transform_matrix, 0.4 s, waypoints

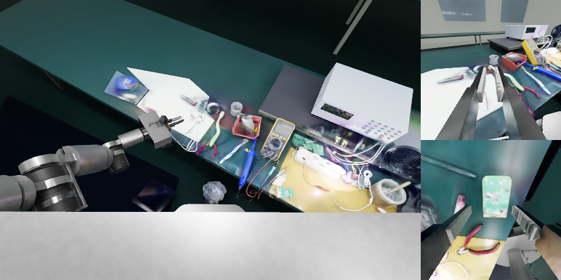R 37 -798 53, 1 0 -100, -94 33 -1, 55. L 557 130 158, 56 -80 -22, -82 -57 1, 12. Base. Camera 83 2 870, 47 0 -88, 0 -100 0
right matrix: -0.329 -0.944 0.011 0.037 -0.944 0.329 -0.004 -0.798 0.000 -0.011 -1.000 0.053; gripper: 0.055
left matrix: 0.129 -0.821 0.556 0.557 -0.173 -0.571 -0.803 0.130 0.976 0.007 -0.216 0.158; gripper: 0.012
base: 0.000 0.000 0.000

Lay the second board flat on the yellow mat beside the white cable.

right matrix: -0.248 -0.969 0.007 0.086 -0.969 0.248 -0.005 -0.748 0.003 -0.008 -1.000 0.103; gripper: 0.053
left matrix: 0.134 -0.822 0.553 0.556 -0.186 -0.569 -0.801 0.130 0.973 0.005 -0.229 0.158; gripper: 0.011
